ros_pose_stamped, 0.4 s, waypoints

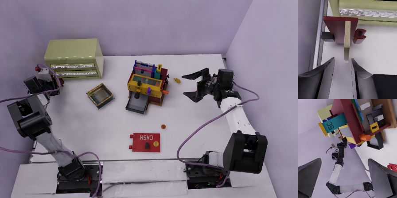R 354 -213 223, 66 57 -48, -48 -17 -86, 87. L 471 507 58, 85 4 -52, 6 -100 1, 31. Camera -156 -6 958, 51 -3 -86, -4 -100 1
right_pose: {position: {x: 0.3538, y: -0.2129, z: 0.2232}, orientation: {x: -0.746, y: 0.430, z: -0.166, w: 0.481}}
right_gripper: {position: 0.0868}
left_pose: {position: {x: 0.4707, y: 0.5074, z: 0.0578}, orientation: {x: -0.871, y: -0.027, z: -0.490, w: 0.008}}
left_gripper: {position: 0.0311}

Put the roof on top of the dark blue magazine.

right_pose: {position: {x: 0.3536, y: -0.2126, z: 0.2234}, orientation: {x: -0.748, y: 0.428, z: -0.165, w: 0.479}}
left_pose: {position: {x: 0.4798, y: 0.5026, z: 0.0647}, orientation: {x: -0.865, y: -0.022, z: -0.501, w: 0.010}}
left_gripper: {position: 0.0305}
